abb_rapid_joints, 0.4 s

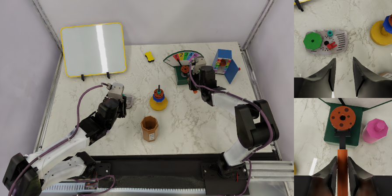R joints 14 94 49 13 0 0, 428 -189 98, 82 23 -52, 26 -97 -1, 18. L joints -41 55 31 -4 -24 -14, 270 152 152, 87 -21 -45, -23 -97 2, 30. Camera -165 11 963, 50 3 -87, 0 -100 -3
T_ROB_R: MoveAbsJ [14.0,94.2,49.4,12.7,0.2,-0.2], vmax, fine, tool0;
T_ROB_R: g_MoveTo 18.0;
T_ROB_L: MoveAbsJ [-40.8,55.2,30.8,-4.2,-24.1,-13.7], vmax, fine, tool0;
T_ROB_L: g_MoveTo 29.9;

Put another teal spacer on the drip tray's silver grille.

T_ROB_R: MoveAbsJ [13.9,94.6,49.3,12.0,0.3,-0.3], vmax, fine, tool0;
T_ROB_R: g_MoveTo 0.3;
T_ROB_L: MoveAbsJ [-48.6,58.2,36.3,-6.6,-24.1,-12.6], vmax, fine, tool0;
T_ROB_L: g_MoveTo 35.2;
